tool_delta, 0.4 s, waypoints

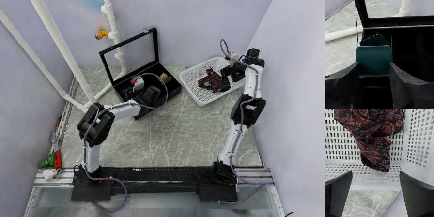R 401 825 678, -30 82 50, 85 -1 53, 88. L -168 840 592, -61 21 76, 79 11 60, 51. Camera 969, 1 86 50, 100 -2 0

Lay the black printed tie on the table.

R479499553501491501501 L462509513501501500489
